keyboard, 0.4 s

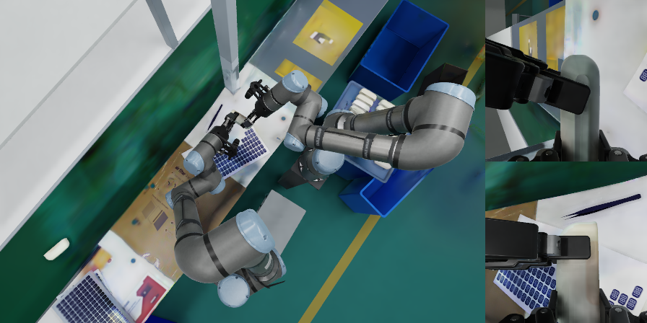R 12 1099 338, -54 81 -21, 46 50 73, 39. L -32 1106 361, 46 51 73, -27 86 -43, 34. Camera 1256, 0 99 15, 100 0 0

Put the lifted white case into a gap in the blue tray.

R> d1 s1 x39 L> z30
